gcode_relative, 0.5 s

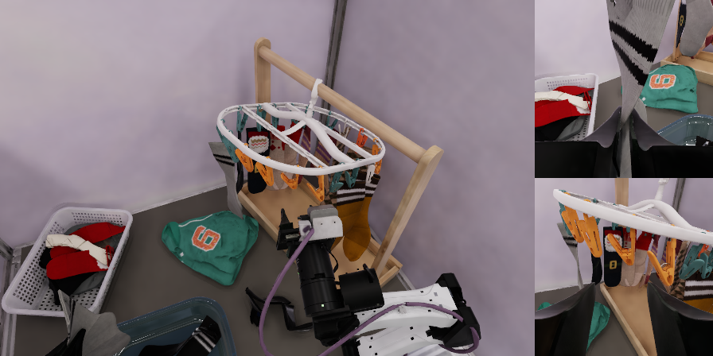R 222 -214 478, 95 -23 20, -24 -97 -1, 50. L 236 263 290, 82 -51 26, -52 -85 -6, 4. Camera -121 -16 1013, 62 -24 -74, -38 -93 -1

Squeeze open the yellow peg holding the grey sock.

T2 G91 G1 X-7.1 Y-17.1 Z-54.1 A9.6 B4.0 C-0.1 S0.0
